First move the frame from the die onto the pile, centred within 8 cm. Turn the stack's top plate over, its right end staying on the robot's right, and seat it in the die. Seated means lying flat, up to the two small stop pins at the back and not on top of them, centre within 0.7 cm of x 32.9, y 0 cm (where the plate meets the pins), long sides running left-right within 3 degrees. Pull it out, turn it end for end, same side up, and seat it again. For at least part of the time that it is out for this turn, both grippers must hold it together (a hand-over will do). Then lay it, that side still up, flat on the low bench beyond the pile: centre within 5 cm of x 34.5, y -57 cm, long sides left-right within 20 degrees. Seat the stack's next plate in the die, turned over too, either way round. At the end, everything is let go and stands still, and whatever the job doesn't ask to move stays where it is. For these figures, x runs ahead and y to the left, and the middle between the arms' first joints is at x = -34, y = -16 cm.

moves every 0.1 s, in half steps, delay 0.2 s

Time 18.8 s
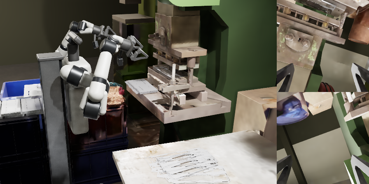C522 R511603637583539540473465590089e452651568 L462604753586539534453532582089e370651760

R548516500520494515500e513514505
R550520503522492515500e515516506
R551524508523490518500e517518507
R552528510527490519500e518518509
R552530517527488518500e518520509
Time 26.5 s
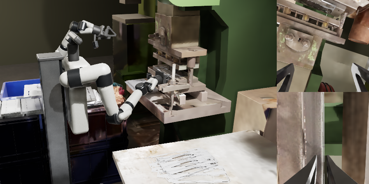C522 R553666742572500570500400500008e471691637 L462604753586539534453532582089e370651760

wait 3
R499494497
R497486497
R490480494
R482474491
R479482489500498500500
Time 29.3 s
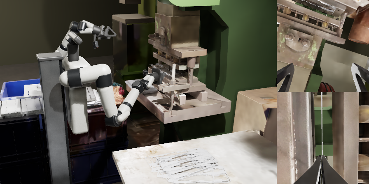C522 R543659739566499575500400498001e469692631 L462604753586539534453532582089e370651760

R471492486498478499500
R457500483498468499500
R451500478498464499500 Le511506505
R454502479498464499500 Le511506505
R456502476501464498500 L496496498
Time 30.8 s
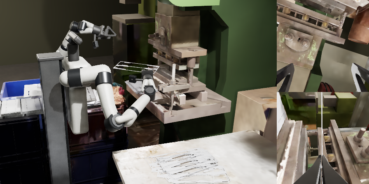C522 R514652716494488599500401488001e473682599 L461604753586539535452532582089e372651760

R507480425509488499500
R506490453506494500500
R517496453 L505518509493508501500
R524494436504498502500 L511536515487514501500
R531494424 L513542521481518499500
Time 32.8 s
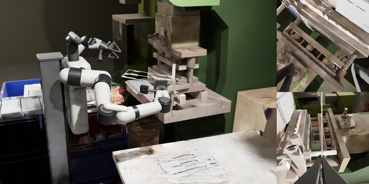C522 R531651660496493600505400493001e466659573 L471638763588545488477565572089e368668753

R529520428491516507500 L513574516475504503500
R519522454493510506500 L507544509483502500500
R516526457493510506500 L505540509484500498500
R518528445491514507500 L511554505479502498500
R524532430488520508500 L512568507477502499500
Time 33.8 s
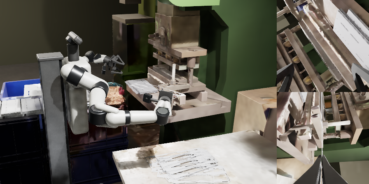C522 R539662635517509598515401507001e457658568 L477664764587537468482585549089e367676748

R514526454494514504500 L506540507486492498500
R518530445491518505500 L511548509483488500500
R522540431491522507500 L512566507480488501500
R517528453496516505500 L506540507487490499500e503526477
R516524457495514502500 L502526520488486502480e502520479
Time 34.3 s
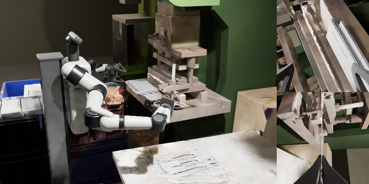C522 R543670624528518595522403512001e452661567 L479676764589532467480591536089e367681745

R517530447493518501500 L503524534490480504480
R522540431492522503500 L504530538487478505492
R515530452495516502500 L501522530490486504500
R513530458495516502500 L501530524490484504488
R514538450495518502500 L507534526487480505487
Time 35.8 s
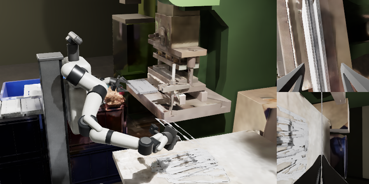C522 R552699591562533572535407513001e445673571 L486698773595531492469595502056e369693731

R510522470499514497500 L514500512503494499500e518512492
R509522471500514496500 L512500513502492501500e516512492
R508524471501514498500 L513502512502494501500
R505522476501512498500 L511502511
R506514479501510498500 L509502510500496500500
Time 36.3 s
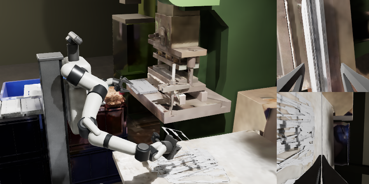C522 R554708583570534563536407510001e444676573 L491698774595530497470595500056e373696729

R507508483502508496500 L505502513
R505508483501508498500 L504506512502494501500
R505508483501508498500 L504506512502494501500
R505508483501508498500 L503502508
R504510484501508498500 L504500510
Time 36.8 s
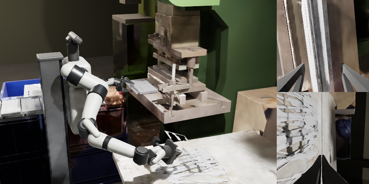C522 R555712580574534558536407508001e444678574 L493698775595530498470595500056e374696730

R505506489 L503502510
R504500491 L501502509
R503496493 L498504510e505506493
R502496494 L499504508e505506493
R502496494 L499506508
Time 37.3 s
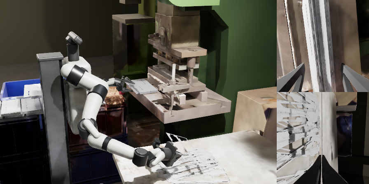C522 R555714578575534556537407507001e444679575 L494697775596530499470596499056e375696730

R503496493 L500506506
R502496494 L498504506
R502498496
hold
hold
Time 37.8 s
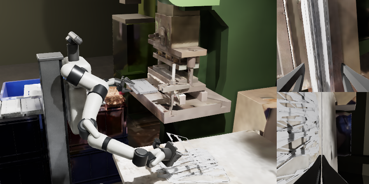C522 R555714578576534556536407507001e444679575 L493698776595530500470595499056e376697729

R500528489499504502500
R500556478498506504500
R498552484498506504500
R500530494
R505518504500500500500
R504522502500498506514
R500524500499498508506
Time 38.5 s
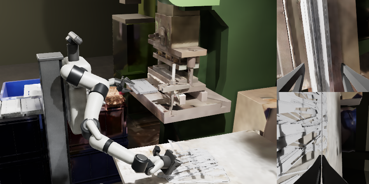C522 R555724575578535552538408506001e447679576 L493698776595530500470595499056e376697729

R496520500497498514505
R493516501496498520500
R491520501495498524506
R491522501495500522505
R493520501496500520505
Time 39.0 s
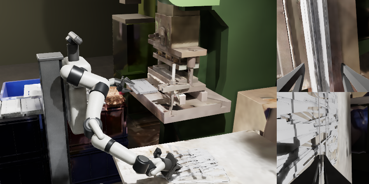C522 R554730574573545552549413507007e449678576 L493698776595530500470595499056e376697729

R493522501496498520500
R489516500496498516506
R483512500497498512505
R476504496500498506505
R474500496
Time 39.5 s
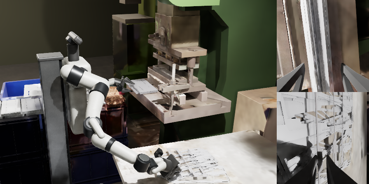C522 R552735574565557550562422510016e448677574 L493698776595530500470595499056e376697729

R467486497499500502506
R461474499498498504505
R468460498500498504506
R472454499500500504505
R486468503
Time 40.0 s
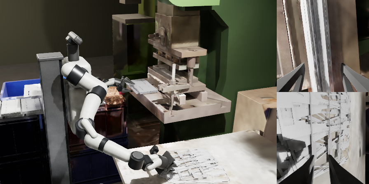C522 R547729572565558550561422510022e440677573 L493698776595530500470595499056e376697729

R491496505
R490514503
R492510503
R493510501
R493510501
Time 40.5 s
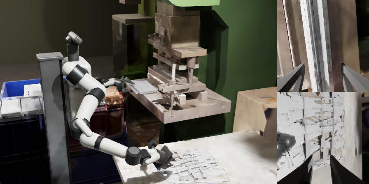C522 R545722572565557550561421510026e436677572 L493698776595530500470595499056e376697729

R497506503
hold
hold
hold
hold
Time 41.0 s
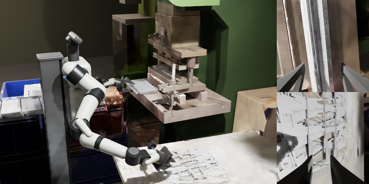C522 R545723573564558550562422511026e435677572 L493698776595530500470595499056e376697729

L506502502
L509506504
L514506503500502500500
L513506499
L513506501
L510504497
L508504497
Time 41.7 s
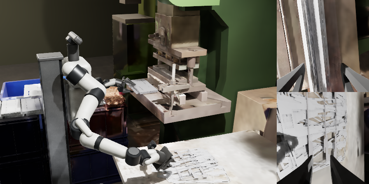C522 R544723573564558550562422511026e435677572 L495700777595531500469595500056e377697730

L508506497
L506510496
L504508495
L502510494
L502514494
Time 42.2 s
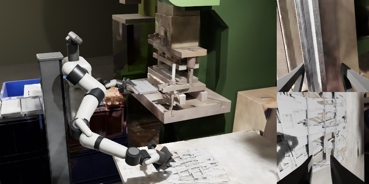C522 R544723573564558550562422511026e435677572 L496702778595531500469595500056e378697731

L502516494
L500500500500500500500
L500500500
hold
hold
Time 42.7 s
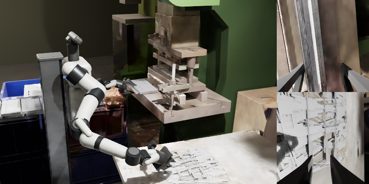C522 R544723573564558550562422511026e435677572 L497702778596529500471596501056e378697731

L500512494497502501500
L500520489497504503500
L494518489
L486516488
L476516484
L472518484
L469518485497504503500
L469516485497504503500
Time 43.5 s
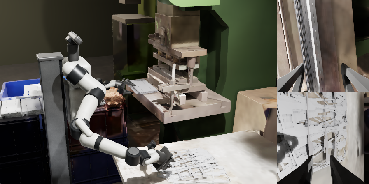C522 R544723573564558550562422511026e435677572 L494702777596529499471596501057e377697730

L469516485
L470514483
L469514485498504506500
L471514486498504506500
L477514488
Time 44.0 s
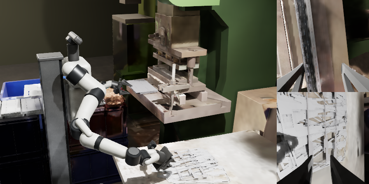C522 R544723573564558550562422511026e435677572 L487702774596528497472596502057e372696727

L485498490
L492482493e503506488
L497486497e506506491
L502492496
L503494499
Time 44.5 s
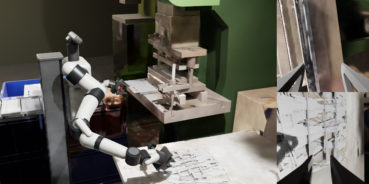C522 R544723573564558550562422511026e435677572 L484702773595532496468595502057e370696725

L503494499
L503494499
L503496499
hold
hold
hold
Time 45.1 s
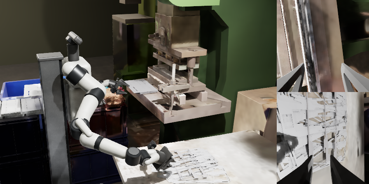C522 R544723573564558550562422511026e435677572 L484701773595532496468595501057e371696725

L506492496497508486486
L510484496495516474486
L512484498494520472480
L512484496498520473487
L515482495499520471480
L512482496497520471487
L507490499498512484480
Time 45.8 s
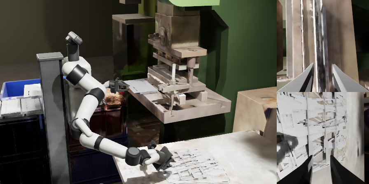C522 R544723573564558550562422511026e435677572 L486697771598510481490599500024e376697729

L504496502500504496487
hold
hold
hold
L502494496
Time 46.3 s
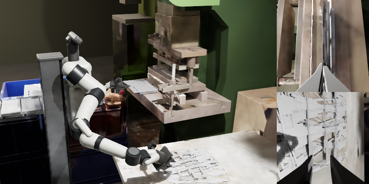C522 R544723573564558550562422511026e435677572 L488695771597500474500600500001e380697733

L503488499
L504480502
L504470500
L507454503501510498500
L510446508501518498500
L508460507503512499500
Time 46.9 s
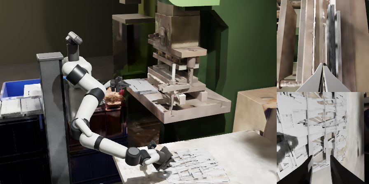C522 R544723573564558550562422511026e435677572 L488691770596500472500600499001e380695735

L504482500
hold
hold
hold
hold
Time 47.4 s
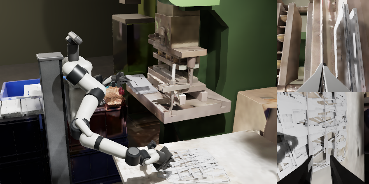C522 R544723573564558550562422511026e435677572 L490685772594500466500600500001e381691741

hold
hold
R513498527501494503500 L506484485487504501500
R526498554505488504500 L511468472475508503500
R529494555504488502500 L511470472477508504500
R534482555503488499500 L510472476478506506500
